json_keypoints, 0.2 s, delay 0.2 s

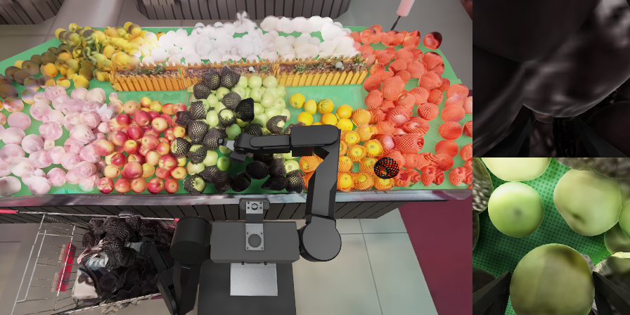R 430 53 63, 24 15 -96, 94 -28 19, 74. L 65 575 -305, 20 60 -77, 97 -21 9, 39. Camera -136 45 1121, 46 1 -89, 0 -100 -1
{"right": {"points": [400.7, 34.8, 178.2, 385.5, 65.5, 54.1, 473.7, 39.6, 72.2]}, "left": {"points": [40.9, 502.3, -212.1, 93.9, 568.3, -302.2, 36.3, 580.9, -307.4]}}

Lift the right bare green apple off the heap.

{"right": {"points": [400.9, 34.8, 178.1, 389.3, 64.5, 54.6, 470.4, 40.6, 71.3]}, "left": {"points": [42.7, 502.2, -214.4, 96.5, 568.1, -304.1, 38.2, 580.9, -309.7]}}
